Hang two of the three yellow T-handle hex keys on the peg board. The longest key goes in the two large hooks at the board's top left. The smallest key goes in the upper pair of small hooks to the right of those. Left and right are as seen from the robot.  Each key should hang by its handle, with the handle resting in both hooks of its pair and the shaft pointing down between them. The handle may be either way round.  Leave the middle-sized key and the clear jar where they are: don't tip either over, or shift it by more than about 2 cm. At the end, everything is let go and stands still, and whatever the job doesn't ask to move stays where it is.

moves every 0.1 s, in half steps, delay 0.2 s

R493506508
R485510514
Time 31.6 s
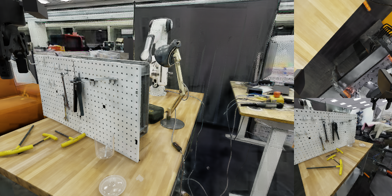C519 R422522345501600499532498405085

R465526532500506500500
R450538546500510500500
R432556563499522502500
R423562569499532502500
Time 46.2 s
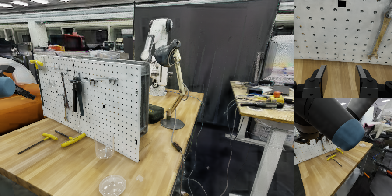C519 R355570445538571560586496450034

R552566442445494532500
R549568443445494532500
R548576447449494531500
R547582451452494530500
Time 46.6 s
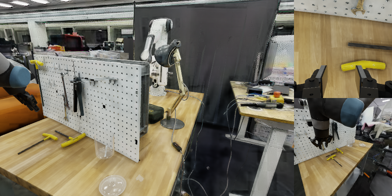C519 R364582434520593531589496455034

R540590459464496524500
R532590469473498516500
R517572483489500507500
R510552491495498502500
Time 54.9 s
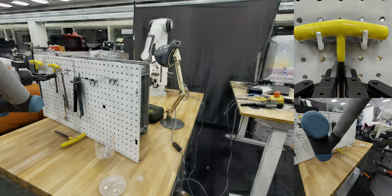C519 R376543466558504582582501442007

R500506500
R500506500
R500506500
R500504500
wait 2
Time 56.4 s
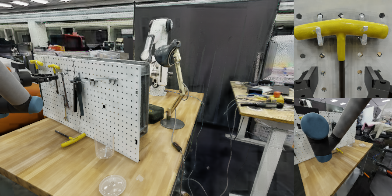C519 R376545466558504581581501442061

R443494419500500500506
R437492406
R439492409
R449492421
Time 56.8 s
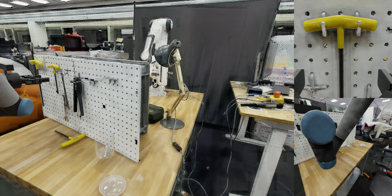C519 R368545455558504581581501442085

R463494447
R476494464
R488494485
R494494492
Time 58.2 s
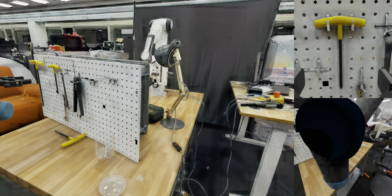C519 R359544441558504581581501442085

hold
hold
hold
hold
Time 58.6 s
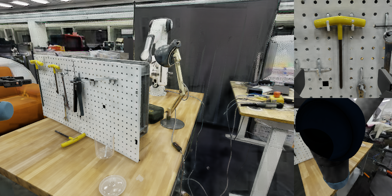C519 R359544441558504581581501442085

hold
hold
hold
hold
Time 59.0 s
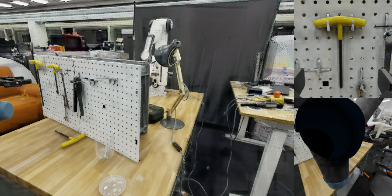C519 R359544441558504581581501442085

done
